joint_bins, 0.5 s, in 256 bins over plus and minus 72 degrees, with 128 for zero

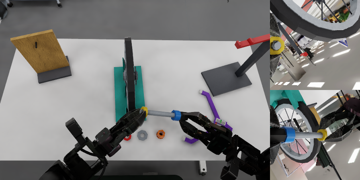R joints 10 -39 3 -84 33 -64 0, 376 -157 174, 53 85 7, 36 -30 88, 28. L joints 18 35 -23 -124 71 5 -14, 373 -9 224, 65 -75 11, -50 -32 80, 33. Camera 154 26 861, 43 -2 -90, 1 -100 3

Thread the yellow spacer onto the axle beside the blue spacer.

128 128 128 128 128 128 128 0 121 115 117 137 117 127 131 0
